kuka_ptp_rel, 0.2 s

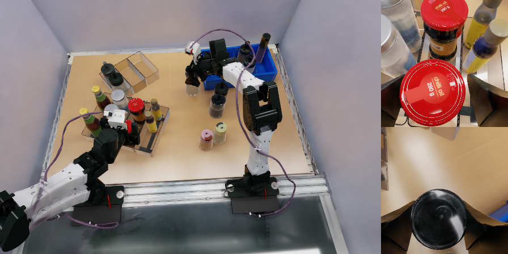R joints 14 114 88 -17 -40 -32, 471 -84 143, 37 77 -52, 90 -44 0, 62. L joints -42 42 11 9 -27 -11, 246 181 114, 92 -22 -33, -23 -97 1, 85. Camera -200 -49 955, 46 -2 -89, -6 -100 0

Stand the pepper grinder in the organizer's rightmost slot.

R: PTP_REL {A1 3.40, A2 -8.07, A3 -5.78, A4 -0.40, A5 3.20, A6 2.99}
R: GRIP(46.9)
L: PTP_REL {A1 -0.19, A2 -0.13, A3 -0.17, A4 -0.51, A5 -0.24, A6 -0.12}
L: GRIP(86.2)
